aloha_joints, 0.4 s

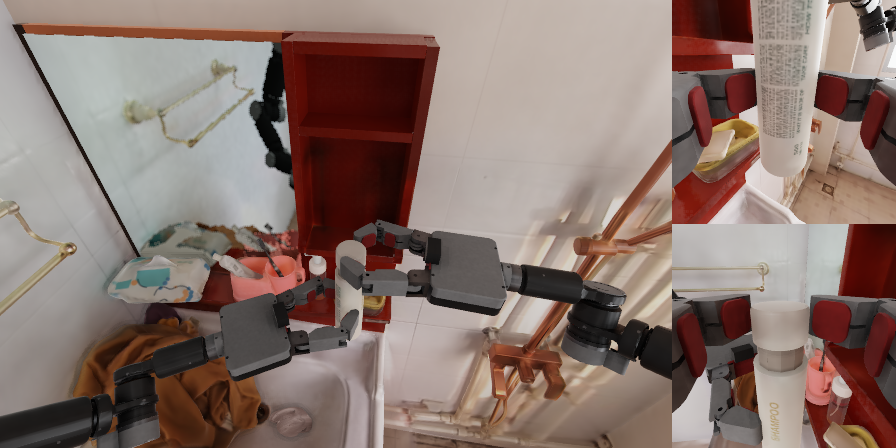R joints -62 61 -146 74 -29 42 -117, 503 -25 323, 25 97 -1, 97 -26 -3, 25. L joints -108 -77 158 -58 4 -38 -25, 497 -42 176, 36 -93 0, -93 -36 -2, 27. Torso joints 382. Base. Camera 75 -1 731, 78 -1 -63, -1 -100 0
[-1.876, -1.336, 2.754, -1.014, 0.063, -0.668, -0.435, 0.25, -1.086, 1.061, -2.553, 1.288, -0.501, 0.736, -2.037, 0.23, 0.382, 0.000, 0.000, 0.000]

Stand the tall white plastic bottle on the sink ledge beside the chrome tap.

[-1.885, -1.376, 2.682, -0.934, 0.203, -0.725, -0.529, 0.02, -1.007, 1.098, -2.573, 1.145, -0.495, 0.862, -2.033, 0.02, 0.382, 0.000, 0.000, 0.000]
